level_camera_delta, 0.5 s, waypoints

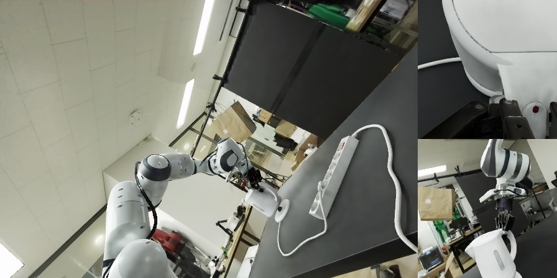R 252 178 1144, -24 85 47, 90 1 44, 19. Camera 345, 29 -17 94, 51 86 0

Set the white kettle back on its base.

R502519501500500500481
